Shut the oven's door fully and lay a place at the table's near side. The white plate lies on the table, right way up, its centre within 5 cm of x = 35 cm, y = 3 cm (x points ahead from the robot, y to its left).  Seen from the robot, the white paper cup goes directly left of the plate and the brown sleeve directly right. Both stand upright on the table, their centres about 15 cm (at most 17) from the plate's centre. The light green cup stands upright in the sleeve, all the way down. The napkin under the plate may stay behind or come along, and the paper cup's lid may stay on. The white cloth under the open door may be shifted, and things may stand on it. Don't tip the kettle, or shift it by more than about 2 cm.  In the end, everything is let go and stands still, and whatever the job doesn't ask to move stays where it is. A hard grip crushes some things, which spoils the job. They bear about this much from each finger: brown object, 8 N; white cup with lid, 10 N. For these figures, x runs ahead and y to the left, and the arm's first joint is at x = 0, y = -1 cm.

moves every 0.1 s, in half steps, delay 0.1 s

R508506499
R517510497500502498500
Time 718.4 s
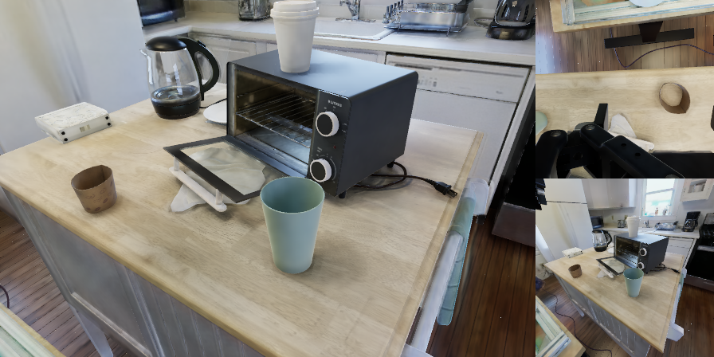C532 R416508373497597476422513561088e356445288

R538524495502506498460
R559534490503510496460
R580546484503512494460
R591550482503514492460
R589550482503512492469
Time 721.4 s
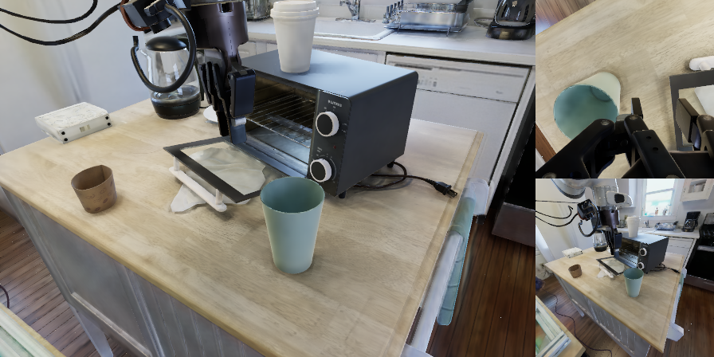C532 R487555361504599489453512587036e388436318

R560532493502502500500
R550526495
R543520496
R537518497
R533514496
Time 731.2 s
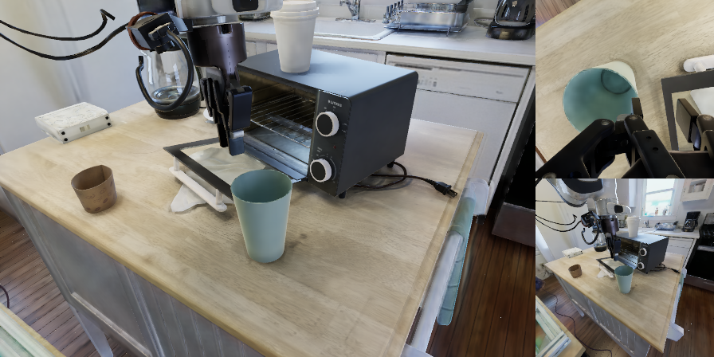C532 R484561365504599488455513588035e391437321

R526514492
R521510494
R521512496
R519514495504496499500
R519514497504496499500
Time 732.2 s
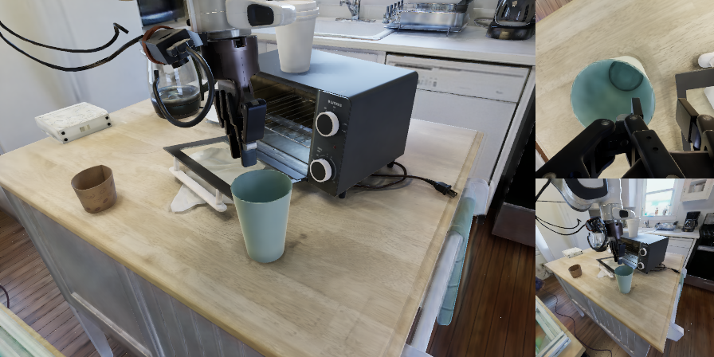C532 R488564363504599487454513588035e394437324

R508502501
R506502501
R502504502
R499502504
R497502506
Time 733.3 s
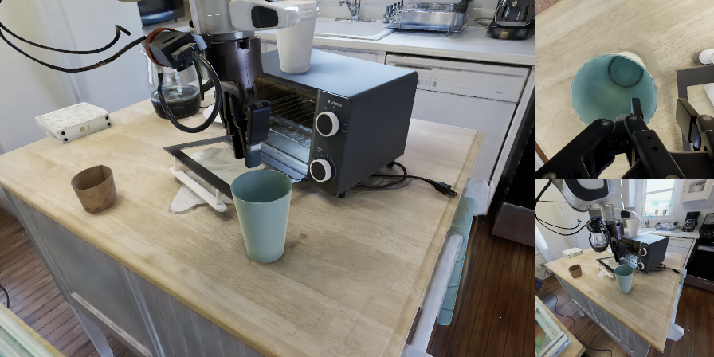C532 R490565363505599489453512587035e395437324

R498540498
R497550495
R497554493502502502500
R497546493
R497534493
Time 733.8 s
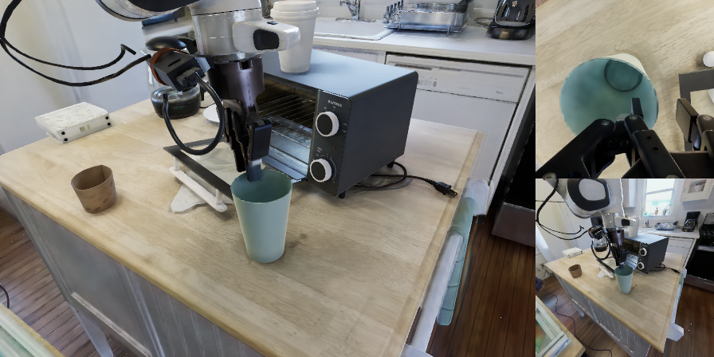C532 R490572363504599490453511588035e398438327

R497520495
R497508495
R496502497500500498465
R496500497500500498465
R495500495500500500468
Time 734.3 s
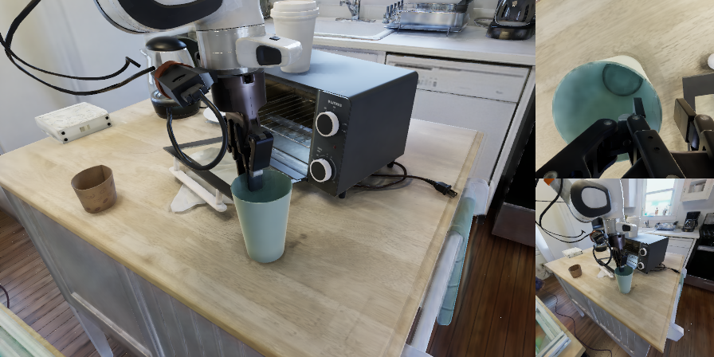C532 R490575363504599490454511588028e401439329

R495500495500500500478
R495500495500500500486
R497498495
R494498497
R494500497
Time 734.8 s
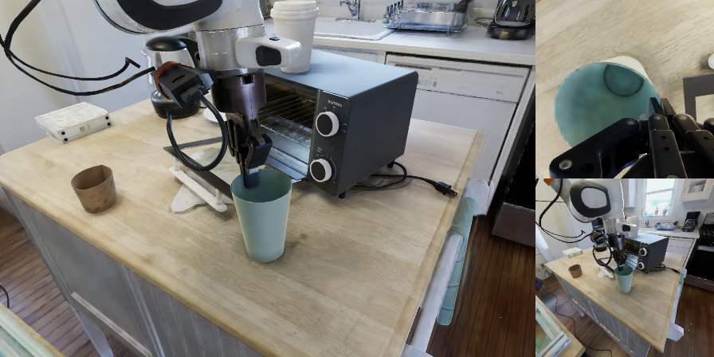C532 R490575363504599490454511588004e400439329

R494500497
R494500497
R496500497
R496500497
hold
R498490498
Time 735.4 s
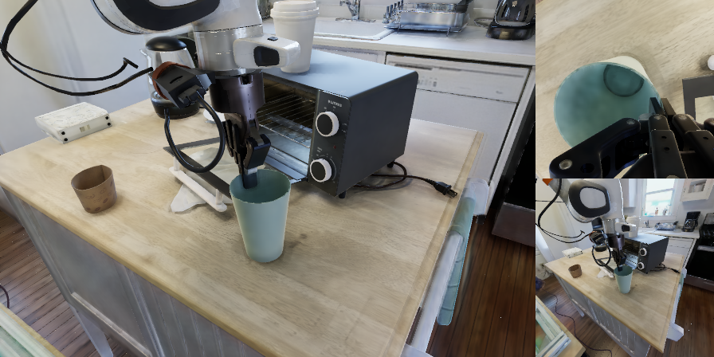C532 R489575362504599490454511588004e400439328

R500478498
R500454498
R502430500
R504426501
R506428501
R508450501
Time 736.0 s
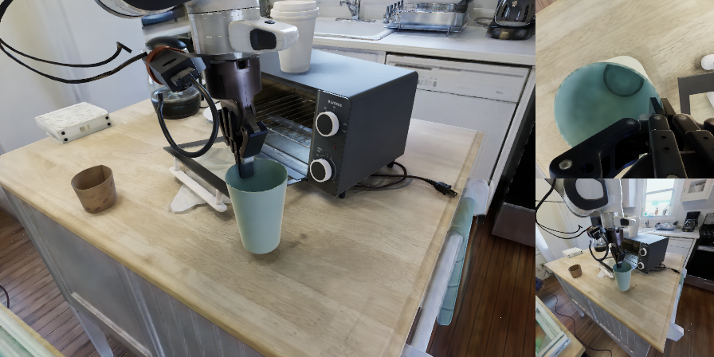C532 R488569362504600491454510588004e396438325

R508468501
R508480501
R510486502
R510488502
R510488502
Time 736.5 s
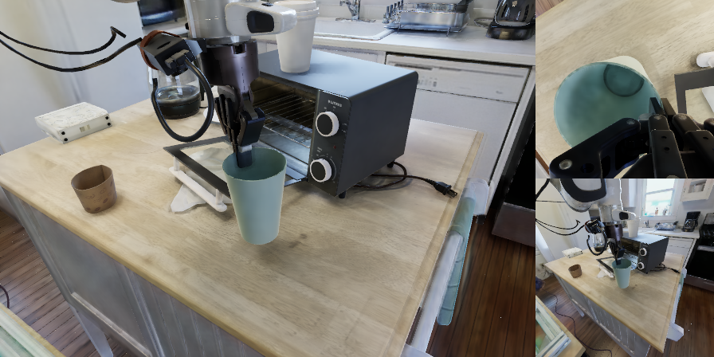C532 R488565362504600492454509588004e394437323

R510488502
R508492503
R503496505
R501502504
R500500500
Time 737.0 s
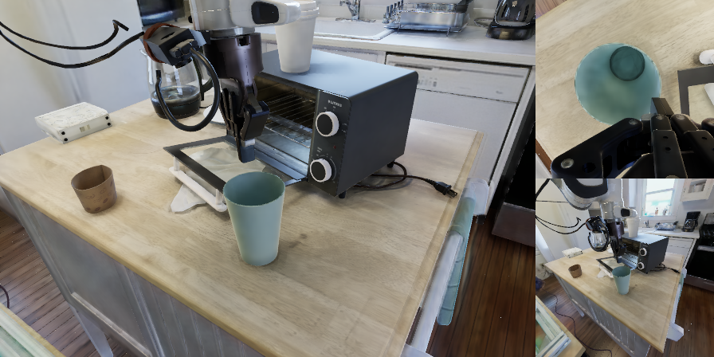C532 R489563362504599490453511588001e394437323

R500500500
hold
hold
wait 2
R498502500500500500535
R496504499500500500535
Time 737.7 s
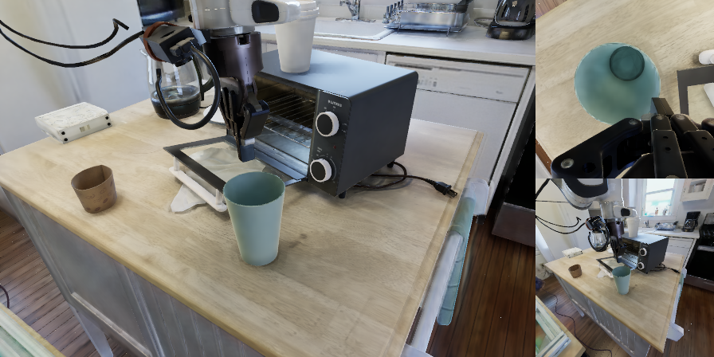C532 R489563362504599490453511588002e394437323

R492506499500500500532
R486508497500502498523
R482516497500502498515
R480522496500502498506
R484536497
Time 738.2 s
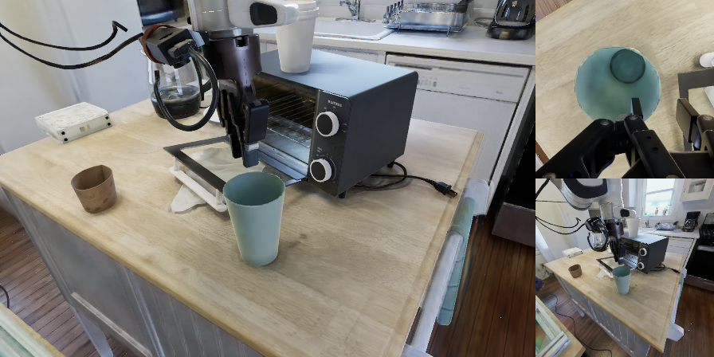C532 R488564361504599489453511588036e394437323

R490550498
R496562497
R501572496
R505564495
R505552493
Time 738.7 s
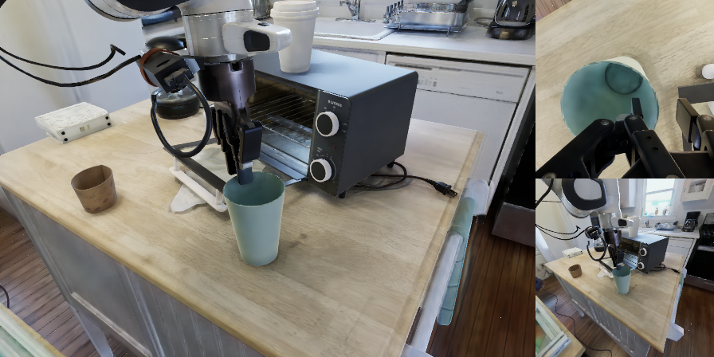C532 R486572361504599489453512587036e396438325

R507532493
R507518495
R507510495503504496465
R505506495505504497465
R505506495505504497468
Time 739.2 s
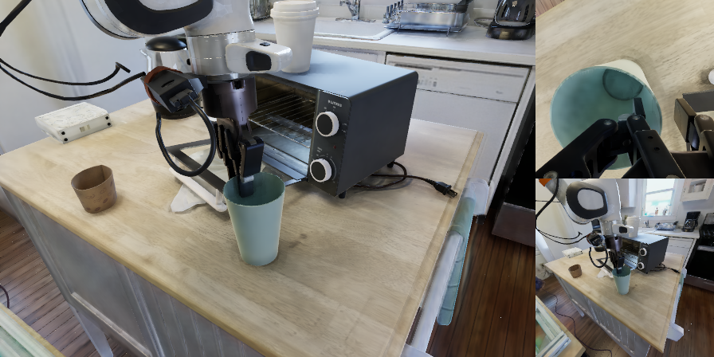C532 R486576361503599488452512587028e399439328

R505506495505502497477
R503506496503502496486
R500506498502502498495
R496506497
R496506497
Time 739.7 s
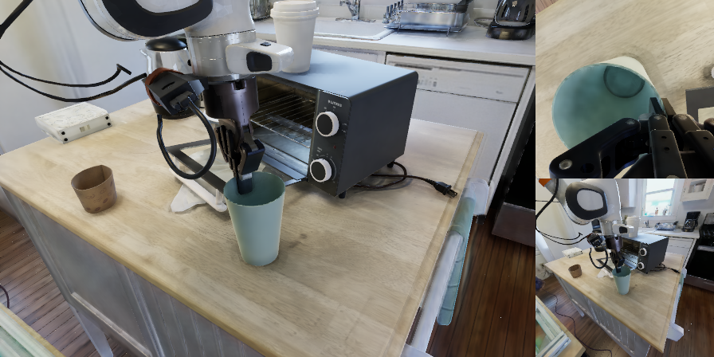C532 R487576361505599489454512588004e399439327

R496506497
R496506497
R496506497
R496506497
R496506497
R496500497
R496494497
R496478497
R496460497
R496444497
R494432497
R494436497
R494444497
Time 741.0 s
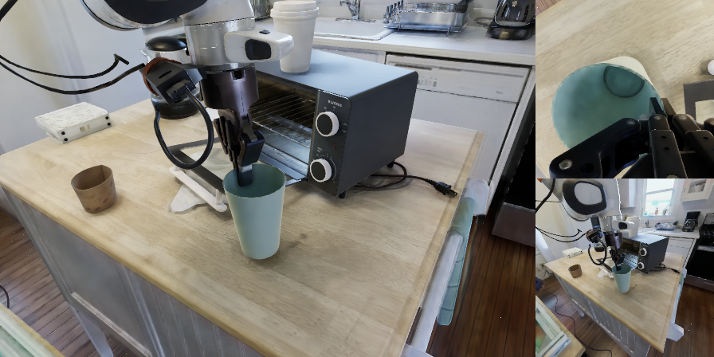C532 R488572361506599490454511588004e397438326

R495460495
R495472495
R495480495
R495484495
R495484495
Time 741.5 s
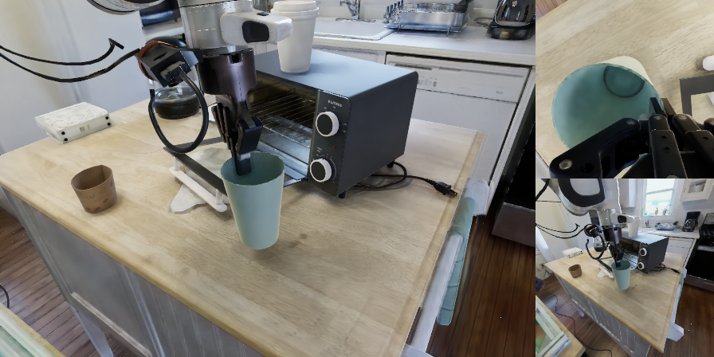C532 R488568361506599491455511589004e394437323

R498484498
R500488500
R500492500
hold
hold
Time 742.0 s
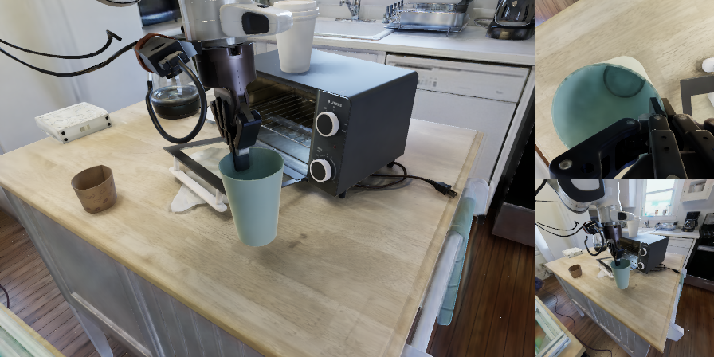C532 R487565360505599490454511588004e393437322

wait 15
R491500506
R484496511
R459488523
R437482531
R418472538
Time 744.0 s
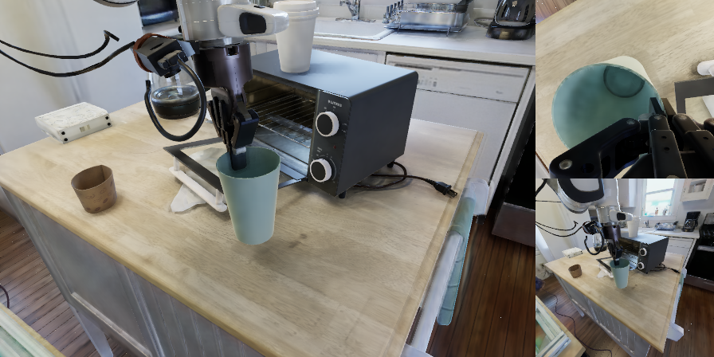C532 R485566362505599489452512587004e392437322

R405464542
R401460543
R399460543
R399462541
R399466541
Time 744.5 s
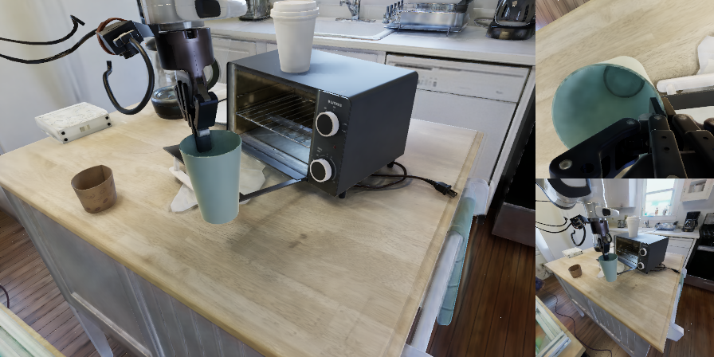C532 R471562370504599489452512587004e384436318

R424474529
R424476529
R419478532504506499497
R407478540504506501497
R421482534504506501497
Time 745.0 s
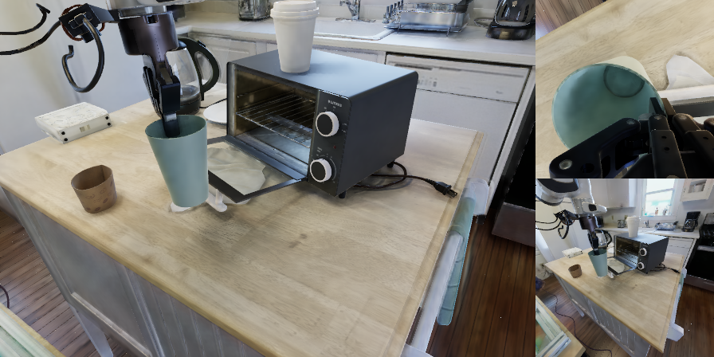C532 R458558376506599488452514587004e376436313

R416482538506506501497
R412484539506506503497
R400484545506506503497
R418486536506506503497
R416488536506506503497
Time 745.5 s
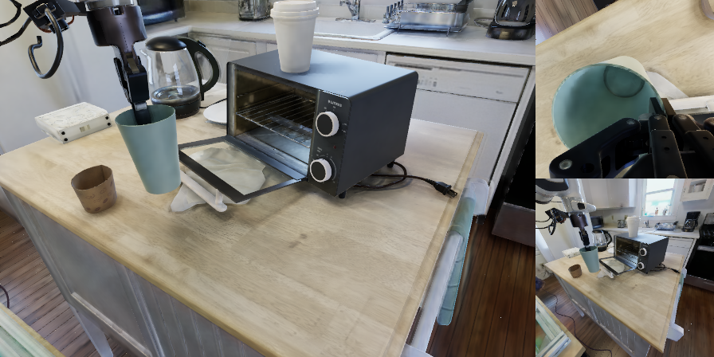C532 R445556383507599487452514586004e371436310

R414488535506506503497
R412490537506506503497
R421490532506506503497
R430490528506506503497
R439490523505508505497
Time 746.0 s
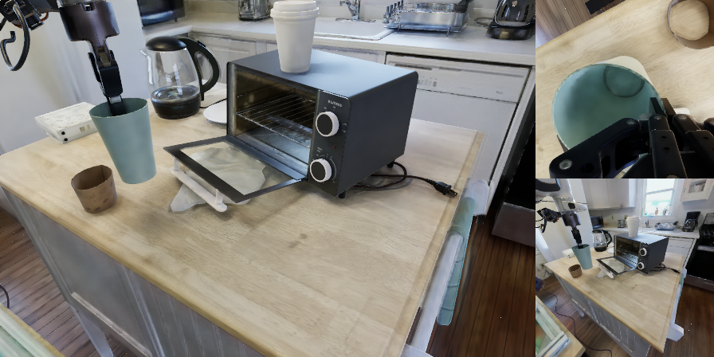C532 R433555390507599488451514586004e368437307

R443490520505508505497
R448492517503508505497
R452492516504506503497
R459492515504506503497
R461492513505506505497
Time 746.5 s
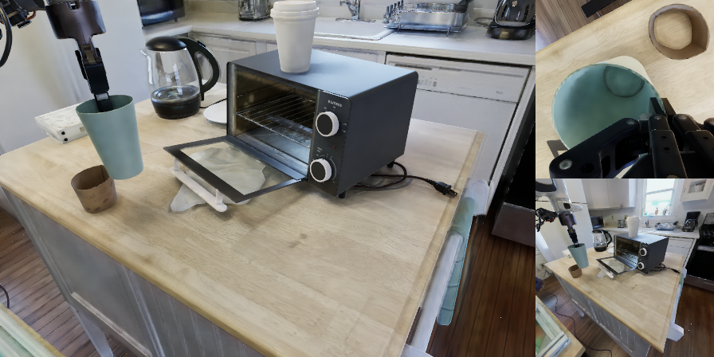C532 R427554393507599488452514586004e368437307

R461492511505506505497
R461490511505506505497
R463490512503506505497
R466492508503506505497
R472492507503506505497
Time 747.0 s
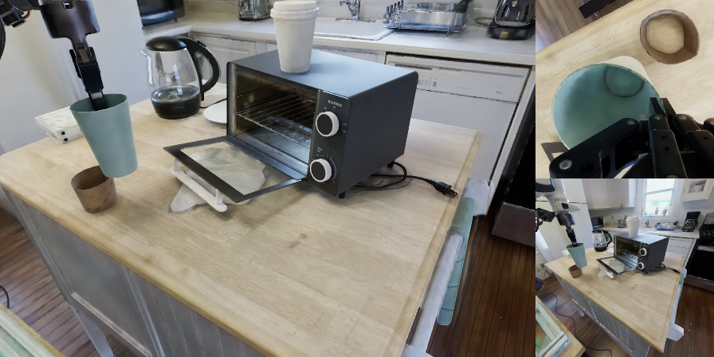C532 R424554394507599488452514586004e367437306

R475492506505506505497
R477492506505506505497
R477492506506506503497
R481492503504506503497
R488494500
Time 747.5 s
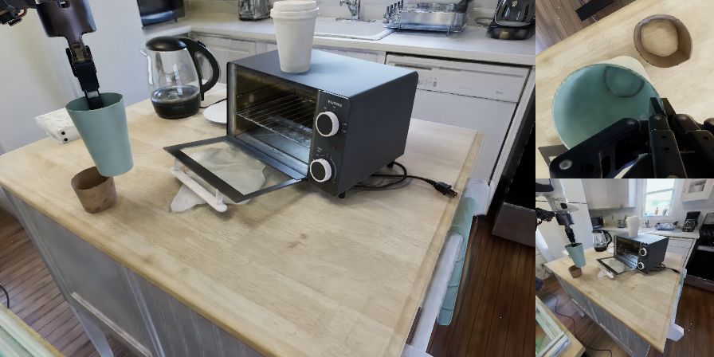C532 R422554395506599489453513587004e367438306

R494498497
hold
hold
hold
hold
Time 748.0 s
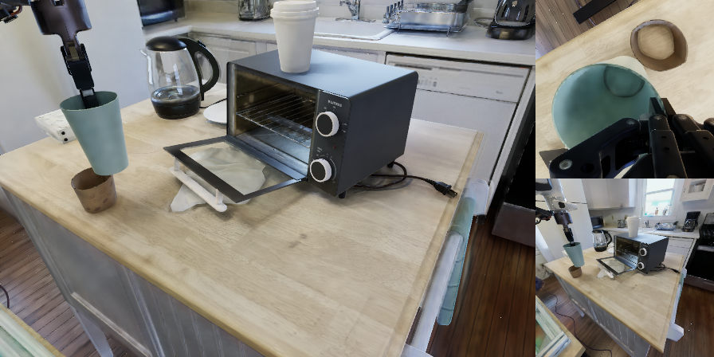C532 R421553395505599490454512588004e366438304

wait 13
R493502507
R484504509
R462508519
R442514528
R431526532
R429538532
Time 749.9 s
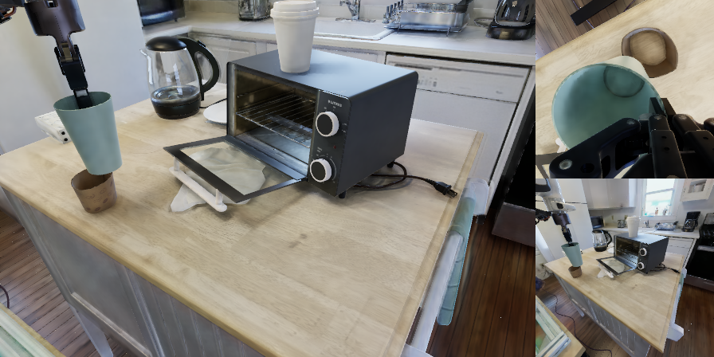C532 R416554397505599490453511588004e367438305

R447554521
R465568512
R483578505
R492582501
R501576494
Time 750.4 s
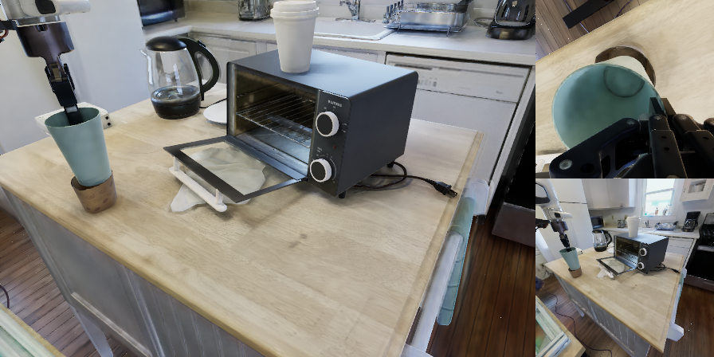C532 R408564401505599490453511588004e369437310

R510568490
R529550477
R547534466
R568518449
R580508439
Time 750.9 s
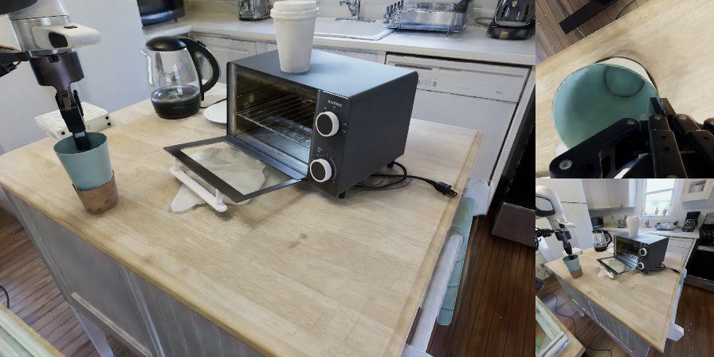C532 R409574398503599490455510589004e373436317

R587504435
R589500433501496496497
R591496435501494494497
R592494440501494494497
R593492448501494494497
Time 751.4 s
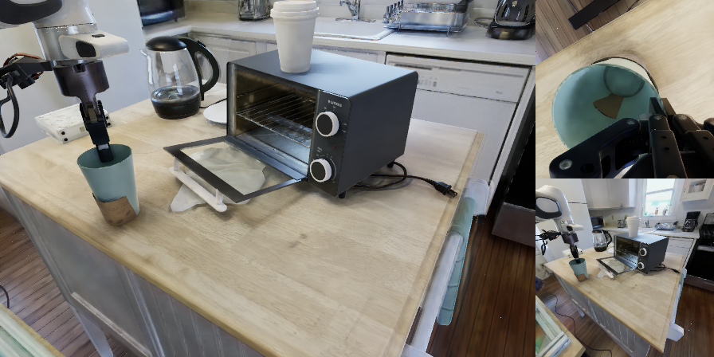C532 R424576389503599490455510589004e375436316

R586492455499496496497
R572494464499496496497
R562496473499496496497
R555498479499494496497
R550500483498494498497
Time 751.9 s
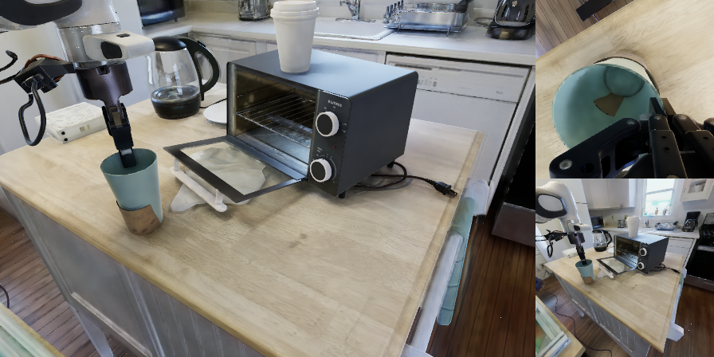C532 R436575382504599491456510589004e376436316

R546502484496494497497
R543502486496496497497
R535502488496496497497
R532504490
R533506488498494498497
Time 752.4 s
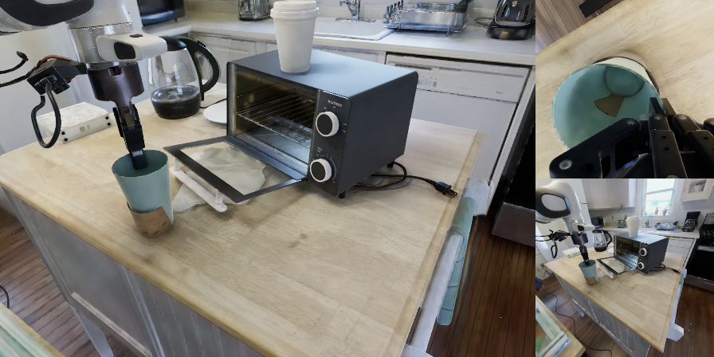C532 R441575381504599491456510589004e378436317

R533506488498494498497
R531506487
R524506490
R520506491496496497497
R518506491496496497497
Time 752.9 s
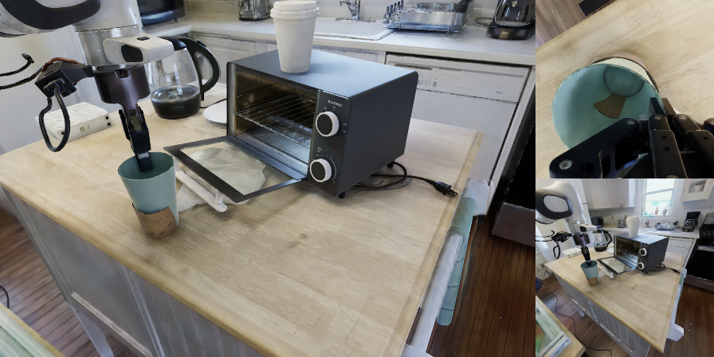C532 R443576380503600491455510589004e379436318

R516504491
R516504491
R516504491
R516504491
R514504492
R509504496
R503504496
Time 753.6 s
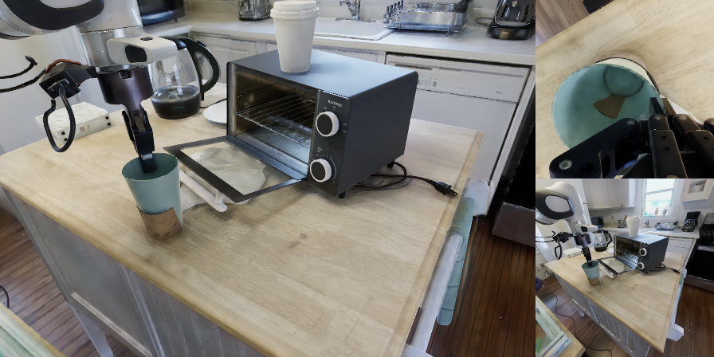C532 R445576380505599490454511588004e380436319

hold
hold
hold
R498502498500500500527
R498502498500500500527
R498502500500500500524
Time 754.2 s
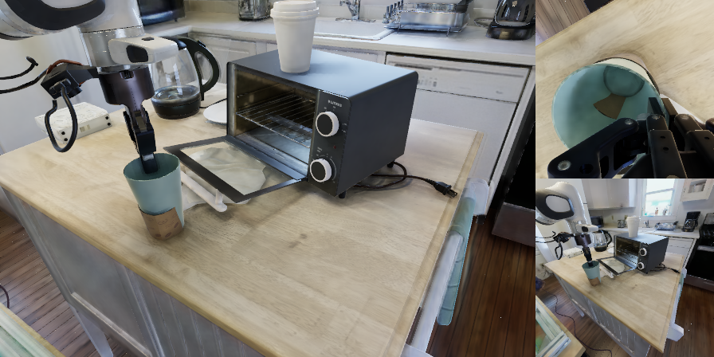C532 R446577379505599490454511588010e380436319

R498498502500500500516
R498496502500500498507
R500494502
R500494502
R500494500
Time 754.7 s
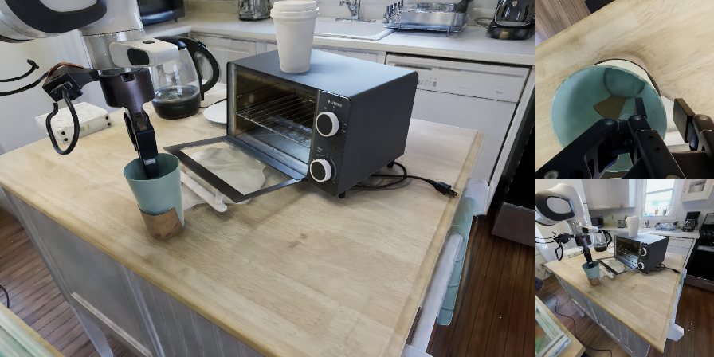C532 R446577379505599489453512588031e381436320

R500494500
R500494500
R500494500
R498496500
R496490499
R496484499
R493466503
R491450504498500502500
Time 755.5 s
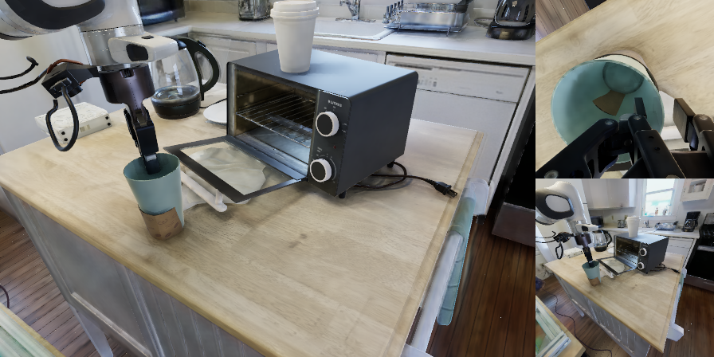C532 R446576380506599490454511588031e379436319

R484438523494496497470
R478432543491492494470
R469446568486486489473
R465464583480482486482
R469482572482486489491
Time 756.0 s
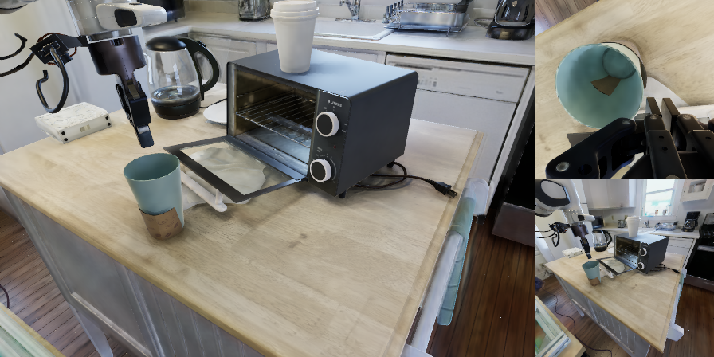C532 R444565386512598487450518585005e374436316

R470500576479486490500
R475512583475484489500
R476518587475484489500
R472522597474482487500
R472522601474482487500
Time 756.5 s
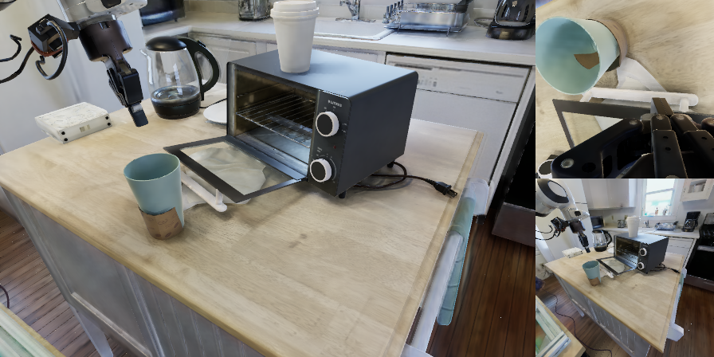C532 R440563398526594478445534576000e376436323

R472522597474484487500
R473528601474484487500
R473532603472482485500
R477536591474484487500
R484552589474484487500
